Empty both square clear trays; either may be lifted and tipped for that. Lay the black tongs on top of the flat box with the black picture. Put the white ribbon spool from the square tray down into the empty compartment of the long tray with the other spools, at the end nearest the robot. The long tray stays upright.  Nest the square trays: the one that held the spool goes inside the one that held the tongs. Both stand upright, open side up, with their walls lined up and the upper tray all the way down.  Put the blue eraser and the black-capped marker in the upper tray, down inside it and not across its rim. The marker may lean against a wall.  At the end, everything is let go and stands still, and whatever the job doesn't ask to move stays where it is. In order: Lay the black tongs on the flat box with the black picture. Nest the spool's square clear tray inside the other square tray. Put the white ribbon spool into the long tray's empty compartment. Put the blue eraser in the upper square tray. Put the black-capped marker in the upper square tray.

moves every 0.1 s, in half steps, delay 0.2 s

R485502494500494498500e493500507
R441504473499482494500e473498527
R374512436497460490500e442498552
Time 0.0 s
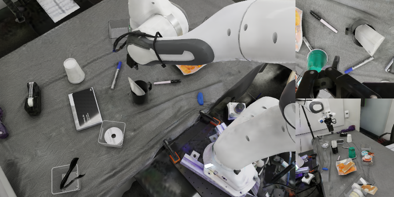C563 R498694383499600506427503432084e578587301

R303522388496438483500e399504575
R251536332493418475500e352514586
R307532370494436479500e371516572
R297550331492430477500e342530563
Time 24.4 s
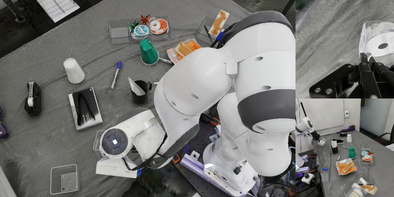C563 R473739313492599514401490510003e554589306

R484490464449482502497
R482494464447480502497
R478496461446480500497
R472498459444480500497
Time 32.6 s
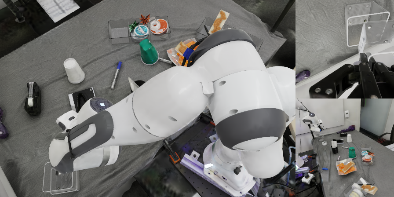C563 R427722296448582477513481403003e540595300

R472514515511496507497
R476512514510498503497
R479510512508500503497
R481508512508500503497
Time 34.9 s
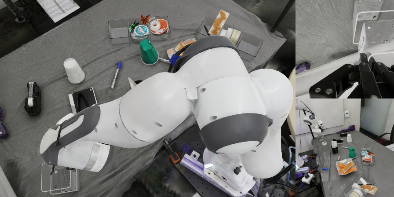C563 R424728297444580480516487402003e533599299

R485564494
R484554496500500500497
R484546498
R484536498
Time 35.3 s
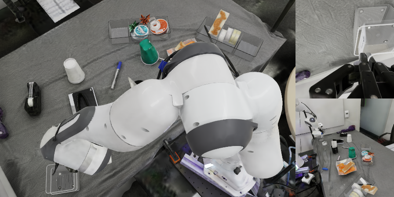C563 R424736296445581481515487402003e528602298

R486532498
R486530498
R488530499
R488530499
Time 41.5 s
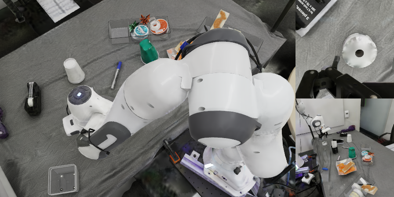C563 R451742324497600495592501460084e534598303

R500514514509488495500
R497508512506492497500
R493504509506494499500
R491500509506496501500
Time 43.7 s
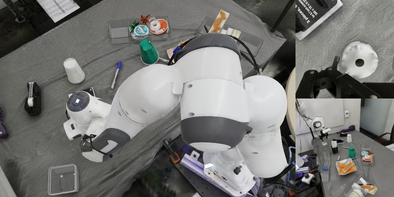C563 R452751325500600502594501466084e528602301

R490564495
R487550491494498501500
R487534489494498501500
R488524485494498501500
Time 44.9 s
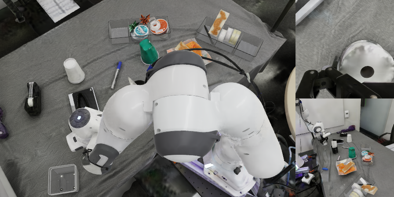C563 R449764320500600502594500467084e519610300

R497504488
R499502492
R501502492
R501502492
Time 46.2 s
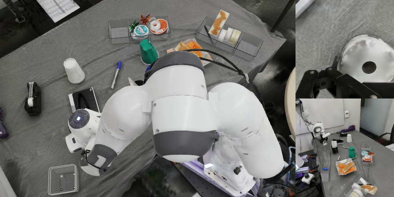C563 R449765319500600500594500465084e518611300

hold
hold
hold
R500500500500500500460
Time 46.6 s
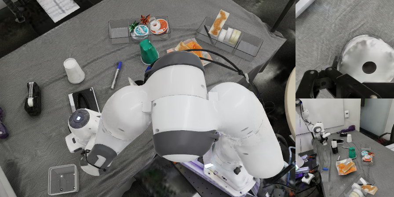C563 R449765319500600499594500466084e518611300

R500500500500500500460
R500500500500500500460
R502500500500500500460
R502500500500500500460
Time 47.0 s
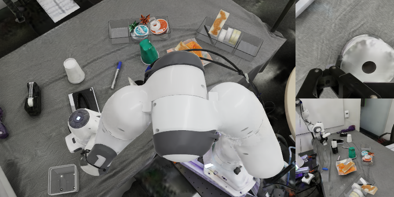C563 R449765319500600499594500466076e518611300

R502500500500500500460
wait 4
R502458500
R502418500
R509380507
R519350512
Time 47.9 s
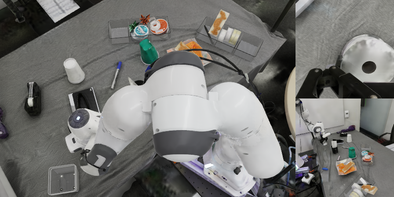C563 R448762319500600499594499467076e522608301

R540340520
R562344523
R576352526
R582358527
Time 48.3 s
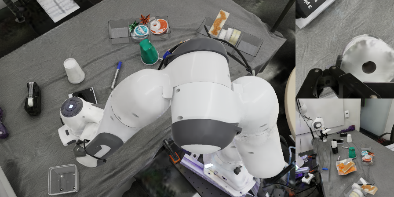C563 R449742323500600499595499468076e534599304

R582362525
R580364525
R578364525
R576366524
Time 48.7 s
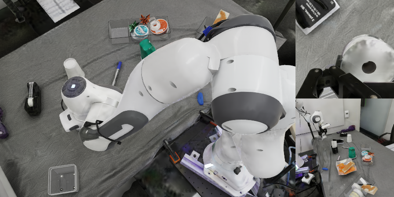C563 R456725328501600499595499468076e550591308

R575368528502504502490
R575370530504506502490
R573372534504506502490
R573372534504506502490
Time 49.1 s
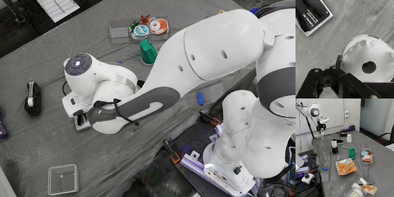C563 R464706332501600498595498469076e568587313

R554410524504506502490
R536446516504506502490
R519478510506506503490
R513500509506506501490
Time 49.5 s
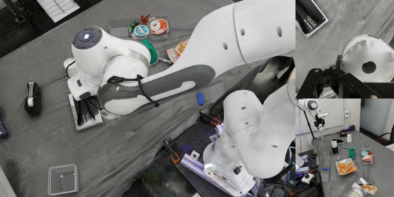C563 R471690335500600497595499469076e582587316

R511508509506506499490
R509508509506506499490
R507504507506506501490
hold
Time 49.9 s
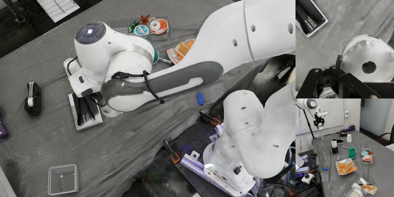C563 R472690336500600498595499468076e585588316

hold
R498496496
R496496496
R496498498
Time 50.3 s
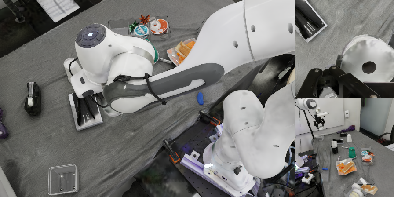C563 R473690336501600500594500466076e586588317

hold
hold
hold
R499502508e494498499
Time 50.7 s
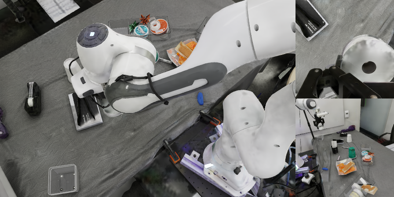C563 R473690336499600500594501466076e586588317

R499506528498506498490e487498494
R501510561496516498490e475496491
R503518603496528498490e457494487
R506526646494540497490e437492485
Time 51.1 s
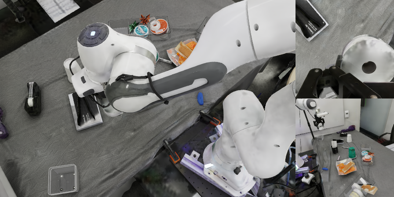C563 R474690340499600499593501462076e586588316

R514534683492550497490e415492489
R529542714490558497490e394496496
R550552741488564497490e380500513
R580560764488568497490e370508532
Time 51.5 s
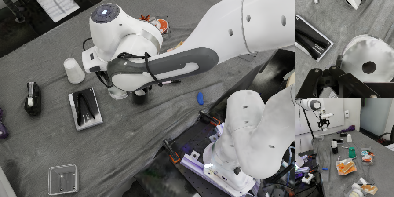C563 R480694366498600497579500438076e580587316

R557550693492548497490e392510534
R582556702492550497490e394516551
R613564714494558497490e400526571
R670576746494568499490e403536596
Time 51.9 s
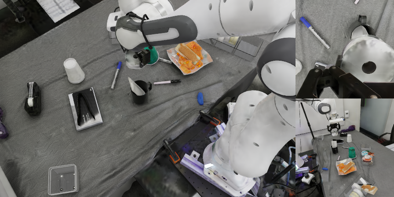C563 R495701398497600495555498416076e570588320

R640562692494550499490e423532582
R676572690496552500490e435542601
R707580684498558500490e449552615
R654564638498542500490e459544596
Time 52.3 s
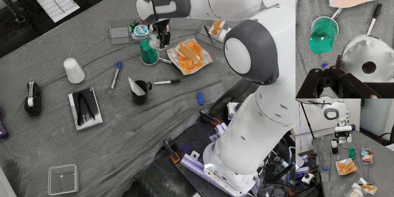C563 R520708425496600496528497404076e563591328

R704576639498548500490e474554612
R741584629498554500490e491564622
R682570598498540502490e493556602
R724580589498542500490e510564610
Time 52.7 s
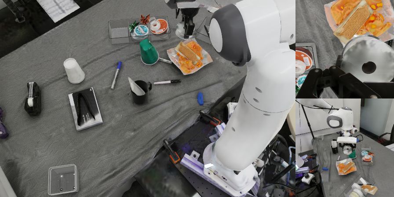C563 R557718446496600498495498400076e562596342

R741584573500546498490e526570612
R771592558502550498490e544578615
R703576540500534500490e534566592
R695576523500532500490e543568585
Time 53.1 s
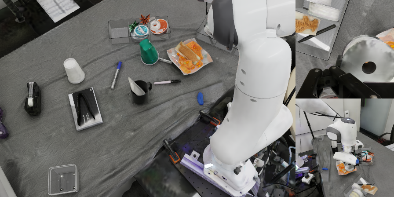C563 R590726453498600500472499404076e565602352

R675572515500530500490e546566577
R668570506502528500490e549564570
R651564500500522502490e548560562
R606554502500514502490e537550550
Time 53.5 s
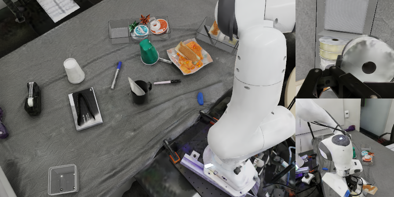C563 R621733453501600500454501411076e572608361

R553540512500506504490e522540537
R512530519
R493524523501496506490
R490524521501496506490
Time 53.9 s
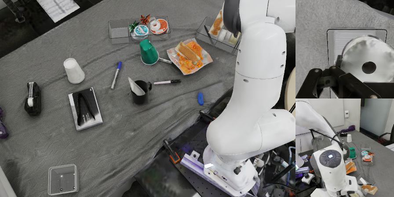C563 R636737450502600500447501415076e577612365

R490524517501496506490
R490526515501496506490
R495524511499496506490
R499518508
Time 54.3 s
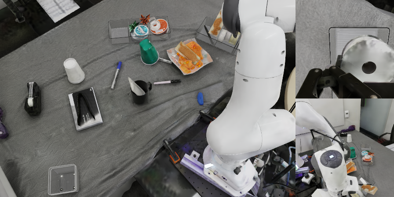C563 R635739452501600501448501415076e577614366

R502508504
hold
R500494498
R496492498
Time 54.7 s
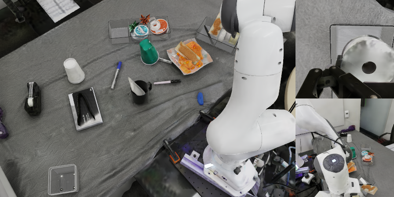C563 R635741453500600500449500414076e577615368

R496494498
R494496495
R494496495
R496496496
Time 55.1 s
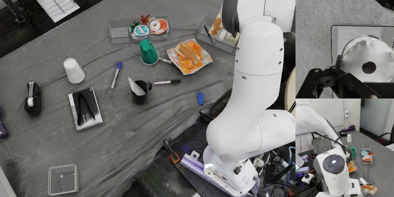C563 R635741453500600500449500414076e577616368

R496496496
R496496496
R496496496
R492526499
R488556501500502500490
R490570503
R500582504
R511582505501502494490
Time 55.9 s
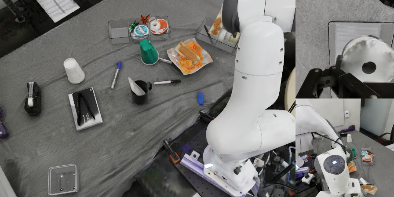C563 R632744453497600500448498414076e577617369

R515576506503502494490
R519566508503500494490
R519554512503500494490
R519544514503500494490
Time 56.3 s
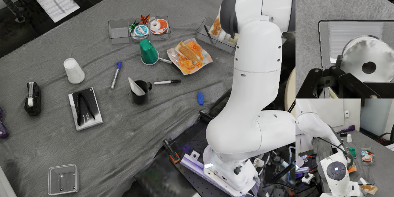C563 R631753452497600499447498415076e578620372

R516534516503500494490
R516532516503498494490
R516532516503498494490
R518536516503498494490
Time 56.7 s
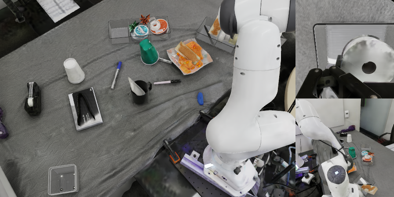C563 R631757452497600499447497415076e578623373

R519538514503498494490
R519534514503500492490
R519528514503500492490
R517524514503500494490
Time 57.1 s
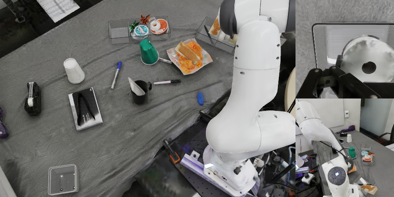C563 R631759452497600499447498415076e578624374

R517520514503500494490
R517518514503498494490
R517518514503498494490
R513518511
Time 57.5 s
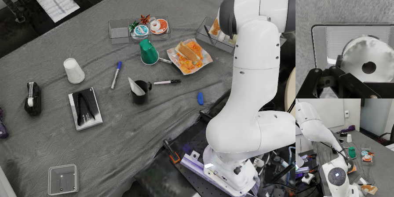C563 R632760452497600500447498415076e578625375

R509514507
R506508505
R502502502
R500496502
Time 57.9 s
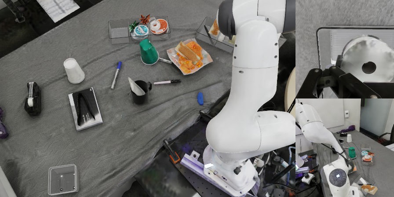C563 R633762453500600500448500415076e578627376

R498494500
R498494500
R498496498
R498496496
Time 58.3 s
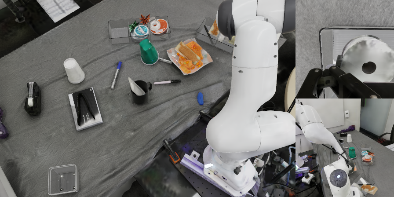C563 R634762454500600501448500415076e578627376

R498496496
R496496496
R496496496
R496496496
R496496498500500502514
R496496498500500502508
R496496496500500502508
R496496496
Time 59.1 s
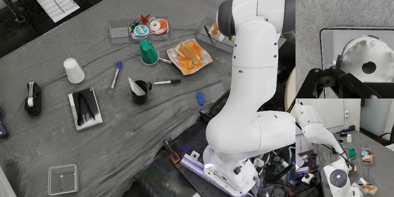C563 R634762454500600501448501415080e579627376

R496498496
R497500494
R497500494
R497502494
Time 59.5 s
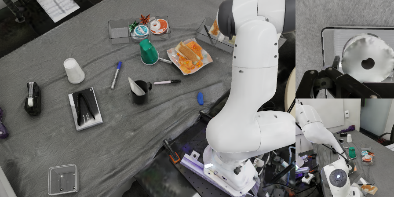C563 R634762454500600501448501415084e579627376

R496500496
hold
hold
R500458500
